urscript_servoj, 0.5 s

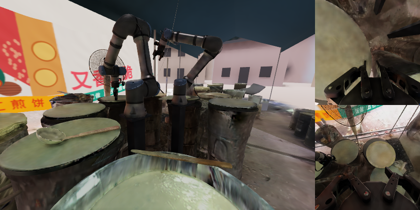R joints -71 -53 -111 -76 83 15, 373 -297 463, 51 3 -86, 3 -100 -2, 87. L joints -85 -102 -123 -44 90 128, 476 159 65, 0 1 -100, -83 56 0, 32. Camera -667 684 288, 70 -68 -23, -69 -72 0
servoj([-1.2427, -0.9256, -1.9372, -1.3312, 1.4430, 0.2598]) # right
rq_move(0) # right
servoj([-1.4888, -1.7878, -2.1498, -0.7736, 1.5708, 2.2321]) # left
rq_move(162) # left

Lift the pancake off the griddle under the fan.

servoj([-1.4887, -1.7942, -2.1523, -0.7645, 1.5707, 2.2322]) # left
rq_move(163) # left
